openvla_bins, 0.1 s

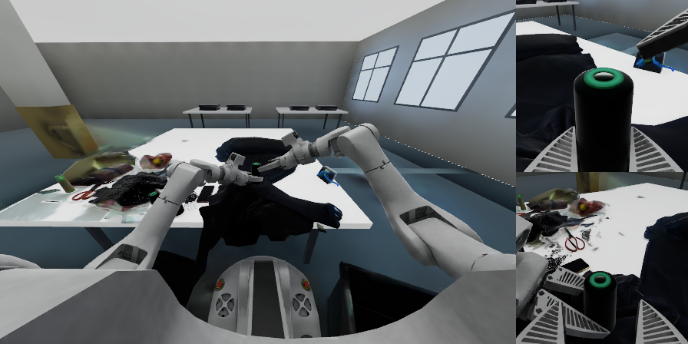R 37 -30 699, -69 21 69, 58 -41 71, 81. L -9 25 770, 60 8 80, 74 34 -58, 56. Base. Camera 576, 0 -87 -50

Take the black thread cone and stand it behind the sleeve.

125 130 132 128 128 128 174 128 128 128 128 128 128 32 128 128 128
